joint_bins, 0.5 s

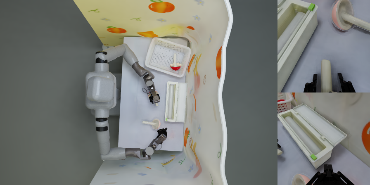R joints -2 58 3 -95 34 21 48, 480 -310 144, 59 62 -51, 72 -69 0, 0. L joints -30 23 54 -99 -18 51 -28, 402 -84 41, 23 -67 -71, -94 -33 2, 45. Camera 280 -67 1999, -1 3 -100, 100 -1 -1

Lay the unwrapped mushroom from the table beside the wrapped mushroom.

128 128 128 128 128 128 128 0 128 128 128 128 128 128 128 5
